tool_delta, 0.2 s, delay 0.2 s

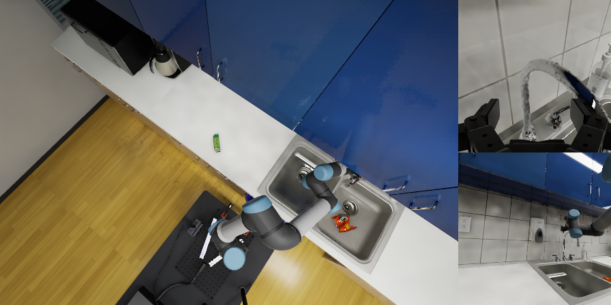R 691 1126 256, 88 42 23, 26 0 -97, 70. Camera 1445, 0 96 27, 100 0 0

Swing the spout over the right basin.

R511521512509504496499
